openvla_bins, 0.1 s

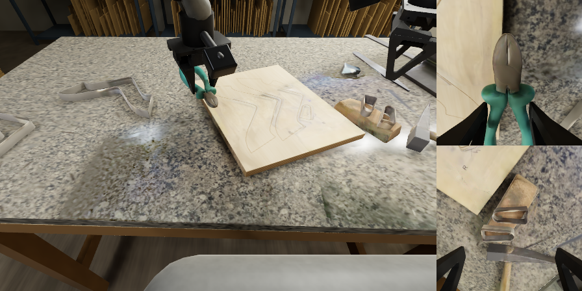R 317 -150 388, 1 69 72, 51 -63 59, 89. L -33 -125 449, 2 68 73, -91 32 -28, 40. Base. Camera 312, -1 -70 -72

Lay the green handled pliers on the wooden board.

128 128 128 128 128 128 255 147 127 135 127 129 128 70 128 128 128
